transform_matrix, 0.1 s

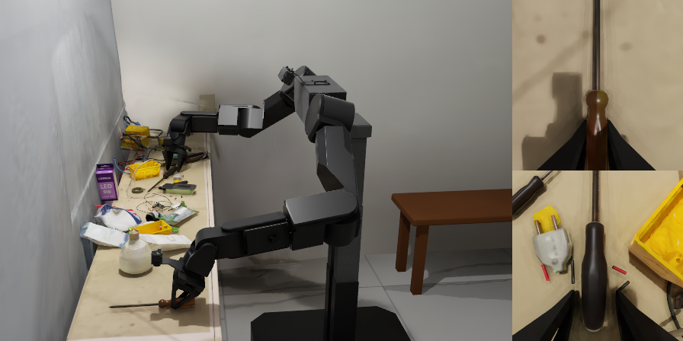R 588 -381 18, 19 43 -88, 92 -39 0, 41. L 554 554 14, 48 1 -88, 1 -100 -1, 19. Base. Camera 485 1768 787, -10 -93 -34, -99 10 0
right matrix: 0.344 0.920 0.188 0.588 0.813 -0.392 0.431 -0.381 0.470 0.005 -0.883 0.018; gripper: 0.041
left matrix: 0.879 0.006 0.477 0.554 0.001 -1.000 0.009 0.554 0.477 -0.008 -0.879 0.014; gripper: 0.019
base: 0.000 0.000 0.000

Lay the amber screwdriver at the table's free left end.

right matrix: 0.348 0.918 0.189 0.588 0.811 -0.396 0.430 -0.382 0.469 0.003 -0.883 0.017; gripper: 0.000
left matrix: 0.878 0.006 0.478 0.554 0.001 -1.000 0.009 0.554 0.478 -0.007 -0.878 0.014; gripper: 0.036
